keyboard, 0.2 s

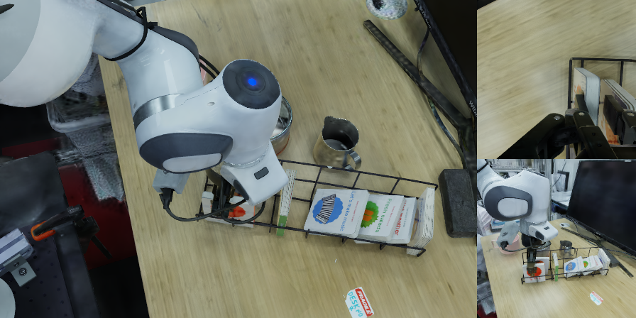R -30 860 372, -14 99 2, 16 0 99, 26. Camera 957, 0 89 46, 100 0 0

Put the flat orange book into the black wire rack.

> d3 r24 w2 x1
